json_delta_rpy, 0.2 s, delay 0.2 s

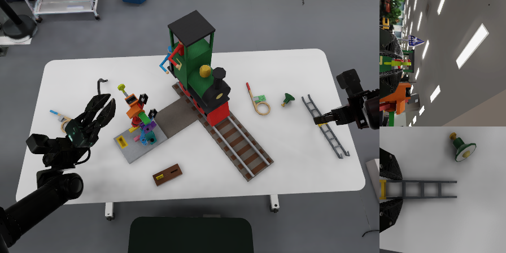R 546 -489 13, 31 12 -94, 35 -94 -1, 31. L 497 218 255, 54 -68 49, -79 -61 2, 18. Camera 161 -12 856, 39 1 -92, 0 -100 -1

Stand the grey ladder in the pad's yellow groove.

{"right": {"position": {"x": -0.2, "y": 1.3, "z": 0.0}, "rotation": {"roll": -0.1, "pitch": -0.1, "yaw": 0.0}, "grip": 0.00}, "left": {"grip": 0.20}}
